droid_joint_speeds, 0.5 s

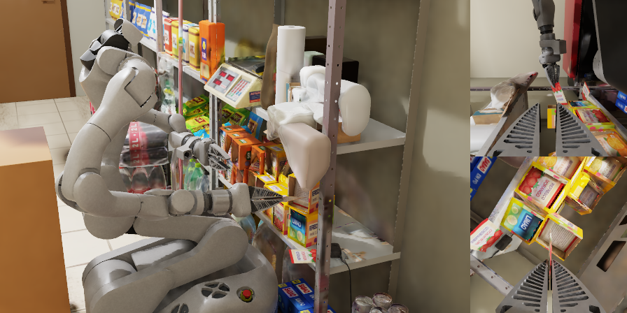R joints -123 -28 -13 -127 -112 -28 2, 412 -215 191, 99 5 -14, 9 56 83, 4. L joints 79 57 16 -91 79 -58 48, 346 73 220, 22 -98 0, 1 0 -100, 29. Camera -303 -1646 915, 35 87 -34, 93 -37 0

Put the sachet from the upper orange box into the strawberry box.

[0.14, 0.17, -0.08, -0.05, 0.23, 0.07, 0.19, 0.97, 0.00, 0.00, 0.00, 0.00, 0.00, 0.00, 0.00, 0.75]
